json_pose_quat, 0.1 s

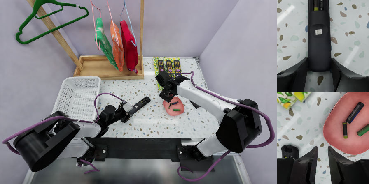R 316 -154 83, 32 -25 -91, -65 -76 -2, 19. L 238 86 19, 54 -71 -45, -79 -61 1, 47. Camera 29 26 703, 47 0 -88, 1 -100 0
{"right": {"position": [0.316, -0.154, 0.083], "rotation": [0.063, 0.916, -0.344, 0.197], "gripper": 0.019}, "left": {"position": [0.238, 0.086, 0.019], "rotation": [0.234, 0.765, -0.375, 0.468], "gripper": 0.047}}

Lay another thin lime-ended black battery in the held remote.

{"right": {"position": [0.315, -0.175, 0.078], "rotation": [0.009, 0.940, -0.291, 0.178], "gripper": 0.018}, "left": {"gripper": 0.000}}
